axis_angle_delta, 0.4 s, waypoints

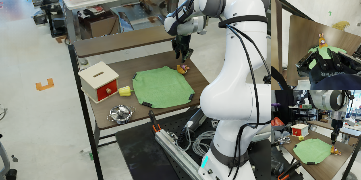R 652 -140 93, 0 -1 -100, -96 -29 0, 43. Camera -466 493 1044, 69 -23 -68, -32 -95 0

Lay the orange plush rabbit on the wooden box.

position: -0.2 -2.2 -1.5; rotation: 0.03 0.01 1.00 14.1; gripper: 7.3
